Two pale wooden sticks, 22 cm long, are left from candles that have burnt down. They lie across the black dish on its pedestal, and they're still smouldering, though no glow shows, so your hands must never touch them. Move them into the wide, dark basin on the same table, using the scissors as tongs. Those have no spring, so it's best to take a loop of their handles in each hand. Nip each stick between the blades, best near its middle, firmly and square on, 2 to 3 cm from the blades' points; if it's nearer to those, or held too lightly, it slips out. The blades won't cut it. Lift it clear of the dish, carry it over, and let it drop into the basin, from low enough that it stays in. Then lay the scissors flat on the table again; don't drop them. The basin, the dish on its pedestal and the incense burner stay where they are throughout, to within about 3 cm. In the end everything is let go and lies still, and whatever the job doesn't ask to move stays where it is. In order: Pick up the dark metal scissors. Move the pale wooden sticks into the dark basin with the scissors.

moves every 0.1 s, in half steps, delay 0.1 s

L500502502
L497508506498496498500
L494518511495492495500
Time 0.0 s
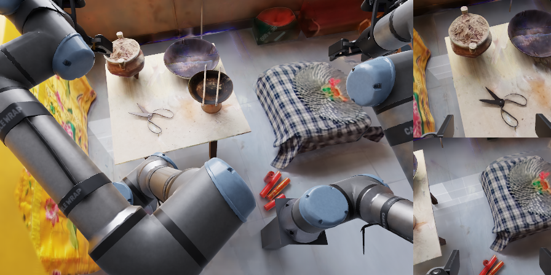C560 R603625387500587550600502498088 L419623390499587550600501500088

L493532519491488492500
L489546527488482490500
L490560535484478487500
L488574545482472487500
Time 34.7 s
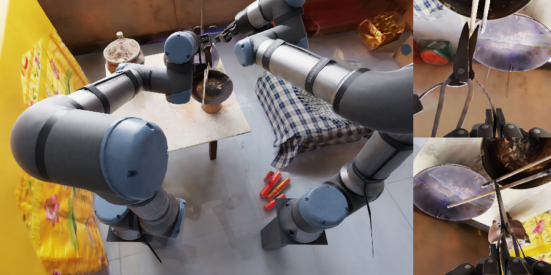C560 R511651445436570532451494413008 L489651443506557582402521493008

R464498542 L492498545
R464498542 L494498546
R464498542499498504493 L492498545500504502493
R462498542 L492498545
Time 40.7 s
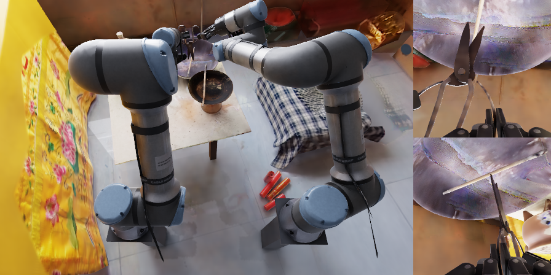C560 R492684491425559530453485413008 L469682489505558581402518494008

R500488502 L500488500
R500492502 L500492500
R500494502 L500494500
R502494502 L500496500
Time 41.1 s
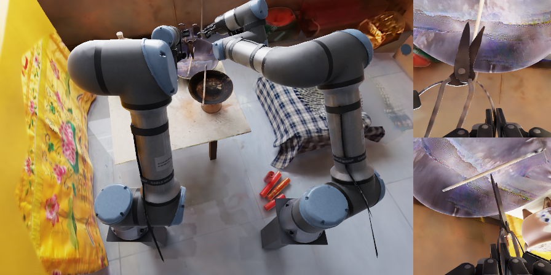C560 R492682491425559530454485413008 L468681489505558581402518494008

R502496502
hold
hold
hold
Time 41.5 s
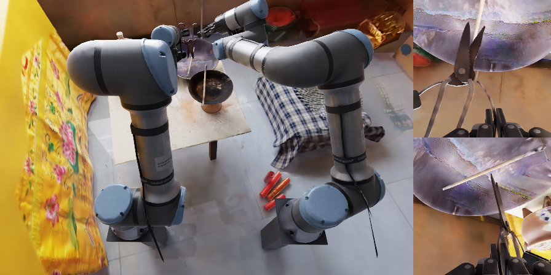C560 R492682491425558530454485413008 L469680489505558581402518494008

hold
R501492492 L501494492
R503484482 L503486482
R507478475 L505478474
R508474467498500498493 L508474469
R508472465 L508472465
R509472463 L508470465
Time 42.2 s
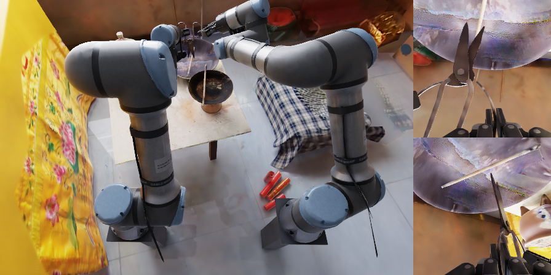C560 R493678488425558530453485413008 L469677486506558581402518494008

R509472463 L509470463
R508474467 L508474467
R508474467 L508472467
R508474467 L508472467
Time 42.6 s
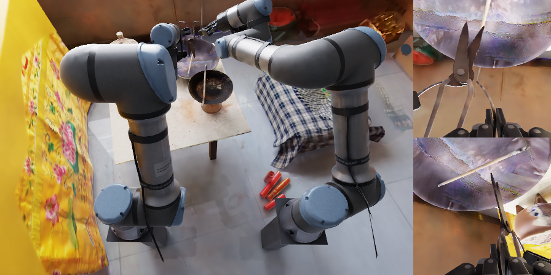C560 R494674484425559530453485413008 L470673482506558581402518494008

R508472465500498498493 L508472465
R508472465 L509470463
R509472463 L509470463500498500493
R509472463 L509470463
